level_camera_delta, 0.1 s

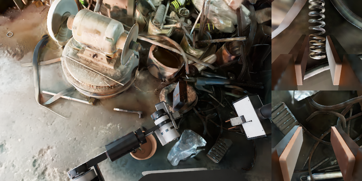R 427 728 151, -12 99 -2, -22 -1 98, 28. L 234 929 217, 40 91 15, 35 1 -94, 17. Camera 950, 5 93 38, 100 -5 0

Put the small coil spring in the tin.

R500500500500500500498 L500497500500500500496
